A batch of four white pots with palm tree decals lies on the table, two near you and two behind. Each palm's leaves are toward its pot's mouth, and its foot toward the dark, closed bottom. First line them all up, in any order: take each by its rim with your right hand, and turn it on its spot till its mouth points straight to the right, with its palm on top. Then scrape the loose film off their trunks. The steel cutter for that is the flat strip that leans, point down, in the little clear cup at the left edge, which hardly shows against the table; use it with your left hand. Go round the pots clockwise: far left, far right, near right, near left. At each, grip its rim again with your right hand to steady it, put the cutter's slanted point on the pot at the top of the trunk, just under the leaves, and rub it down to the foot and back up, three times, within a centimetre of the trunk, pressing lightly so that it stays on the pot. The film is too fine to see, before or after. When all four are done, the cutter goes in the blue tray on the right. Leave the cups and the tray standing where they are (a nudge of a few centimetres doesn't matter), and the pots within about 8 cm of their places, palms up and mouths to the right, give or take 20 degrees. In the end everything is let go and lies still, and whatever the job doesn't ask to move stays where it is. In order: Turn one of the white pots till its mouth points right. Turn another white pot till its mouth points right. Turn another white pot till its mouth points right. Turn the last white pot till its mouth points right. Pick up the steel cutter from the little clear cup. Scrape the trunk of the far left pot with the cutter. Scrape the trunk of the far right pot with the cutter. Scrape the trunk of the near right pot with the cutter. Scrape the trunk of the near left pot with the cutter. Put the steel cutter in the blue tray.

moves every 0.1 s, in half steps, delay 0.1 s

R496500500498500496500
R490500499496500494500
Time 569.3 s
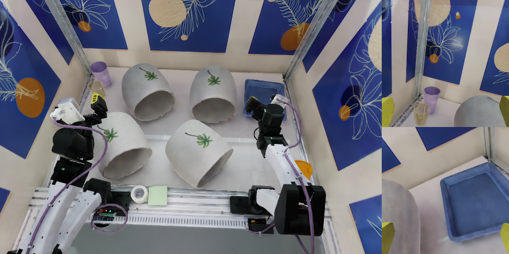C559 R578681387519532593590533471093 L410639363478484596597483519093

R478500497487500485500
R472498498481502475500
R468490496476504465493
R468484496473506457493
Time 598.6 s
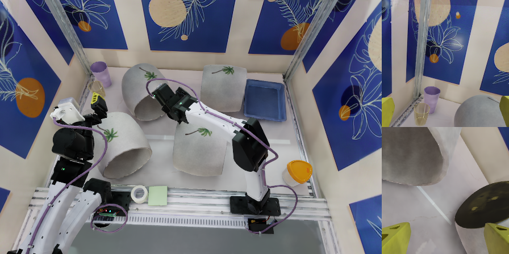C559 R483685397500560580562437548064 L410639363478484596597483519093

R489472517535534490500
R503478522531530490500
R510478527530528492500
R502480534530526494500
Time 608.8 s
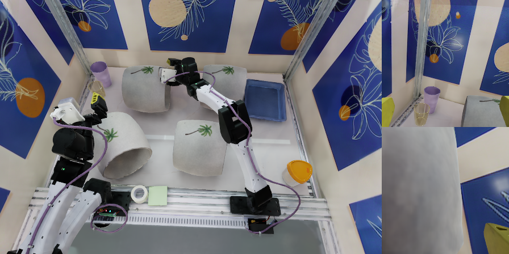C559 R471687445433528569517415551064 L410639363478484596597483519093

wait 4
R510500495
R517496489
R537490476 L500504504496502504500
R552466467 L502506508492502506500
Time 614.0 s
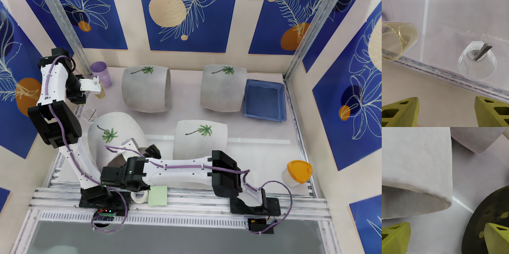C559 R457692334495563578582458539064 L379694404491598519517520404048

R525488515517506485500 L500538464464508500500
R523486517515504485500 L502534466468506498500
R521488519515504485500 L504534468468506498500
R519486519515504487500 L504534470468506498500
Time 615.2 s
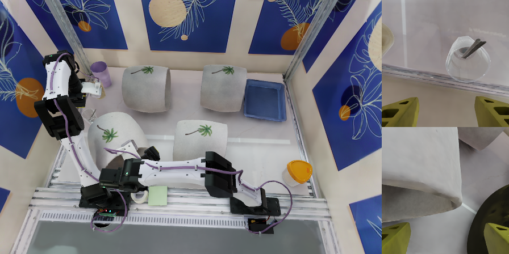C559 R457693335497560580582456536064 L378700402491600503514504401048

R519484511511502489500 L509510477486502499500
R516490507507502490500 L507504486492502498500
R512496503504500492500 L506502492
R506498502 L504502498
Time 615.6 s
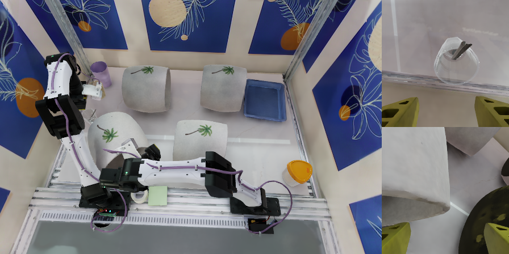C559 R459691336500557582580451534064 L378701400492600499513500401048

R504502500
hold
hold
hold
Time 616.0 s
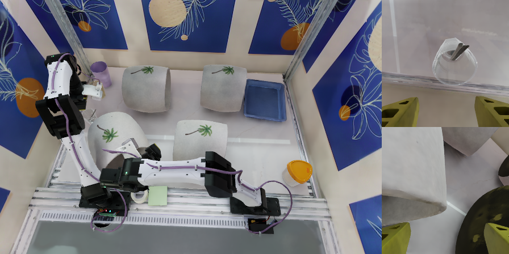C559 R459691337501557582580450534064 L379701400492600498513500401048

hold
R498506506
R497512516500498500500
R495516524
R490518527502498504500
R483510523502498508500
R481508519502496508500
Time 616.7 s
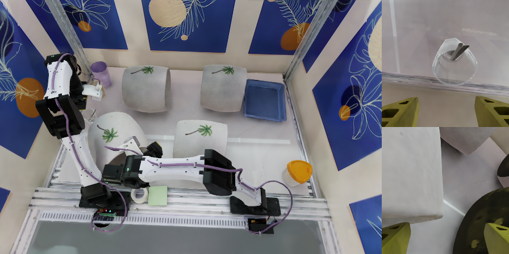C559 R460695341503557582579448533064 L379701400492600498513500401048

R483504515502496508500
R485504515502496508500
R485502515502498508500
R485502517503498510500
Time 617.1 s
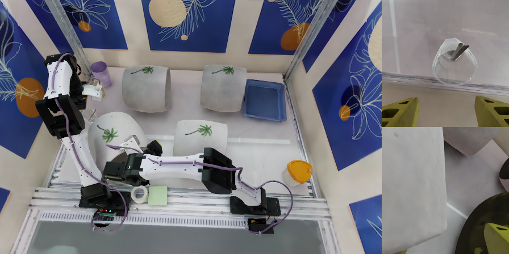C559 R459697343502557582578447534064 L379701400492600498513500401048

R485498513503498510500
R486498509502498508500
R486494503502498508500
R488494501502498508500
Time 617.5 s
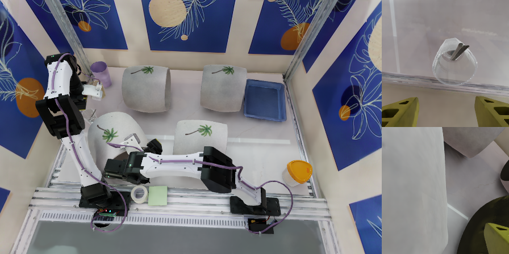C559 R459697345502556583578448534064 L379701400492600498513500401048

R488494501502498508500
R490494501502498508500
R492494500500498506500
R494492498
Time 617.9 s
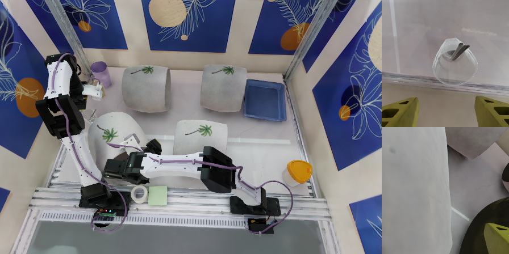C559 R458698345501556583579449534064 L379701400492600499513500401048

R496490498
R498490498
R500490498
R500490498
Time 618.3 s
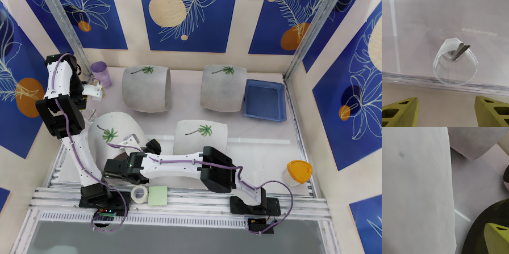C559 R457698345500556583579450534064 L379701400492600499513500401048

R500490498
R500490498
R500490498
R500492498
R500492500
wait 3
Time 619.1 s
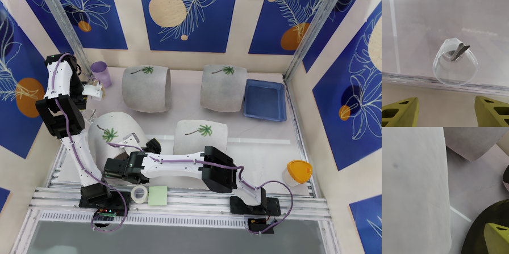C559 R458697345499556583580450534064 L379701400492600499513500401048

hold
R498500498500500500460
R498500498500500500460
R498500500500500502460
R498500500500500502475
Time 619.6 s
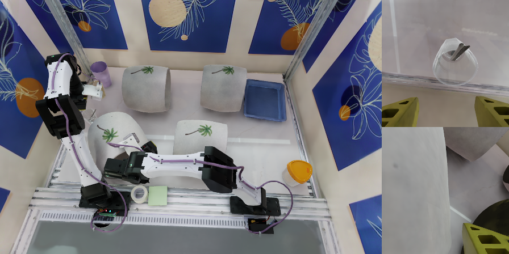C559 R457697345499556583580451534012 L379701400492600499513500401048

R500500500500500500487
R502498500502500498491
R502498502502500498491
R502500502502500498491
R502496508500498498491
R501494512498496498491
R502490528494488496491
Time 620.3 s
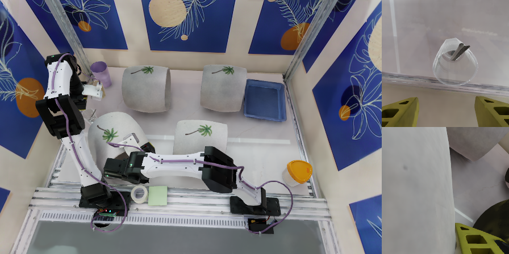C559 R457697345498556583580451535011 L379701400492600499513500401048

R504488542490480495491
R511492553490472497491
R511496559492466500491
R510498564496458500491
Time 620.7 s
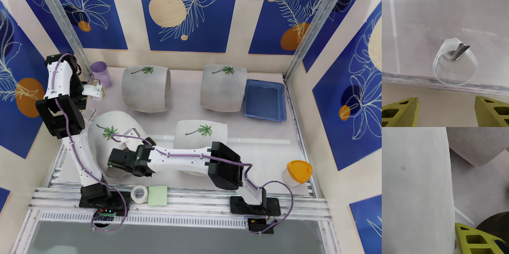C559 R458696351490561579575453546011 L379701400492600499513500401048

R504500568498454502491
R498500570500452502491
R492502573500450502491
R486502573500448502491
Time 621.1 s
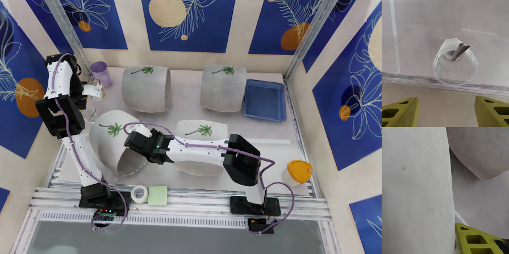C559 R461696362471564571562456565011 L379701400492600499513500401048

R482504573500448504491
R478504571500448504491
R476506570500448506491
R470506570502448506491
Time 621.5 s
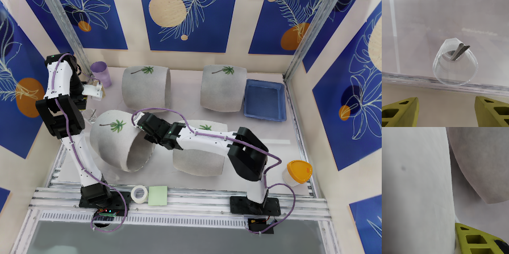C559 R460697372456567560546459579011 L379701400492600499513500401048

R464506566502450508491
R461506550502460508491
R458506544503462510491
R458506540505466510491
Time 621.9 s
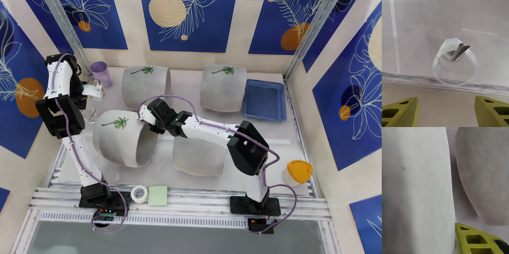C559 R459697378448568552534461586011 L379701400492600499513500401048

R460508540503468512491
R462510536503470512491
R466510528501478512491
R469512526501480514491
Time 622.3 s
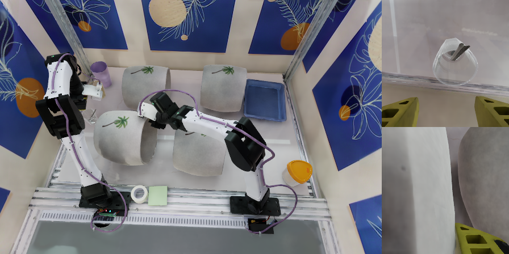C559 R457697382441567545524462589011 L379701400492600499513500401048

R473516526501482516491
R476520527501482518491
R475518523501484518491
R475520519501488516491
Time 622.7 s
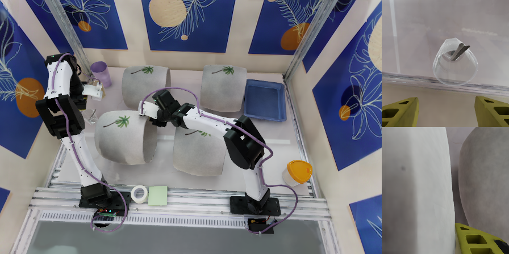C559 R457698384438566541520463591011 L379701400492600499513500401048

R475522515503492514491
R477520515503492514491
R477520515501494514491
R477520515501494514540
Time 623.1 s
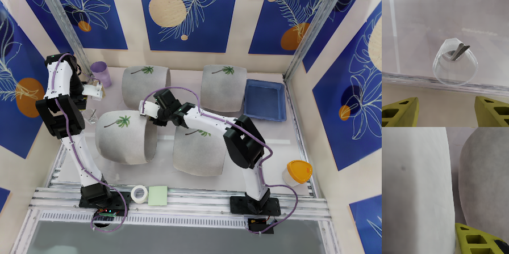C559 R457698384437566541519462591011 L379701400492600499513500401048

R477520515501494514540
R479522513501494512540
R480528503496492508517
R484520493496492506510
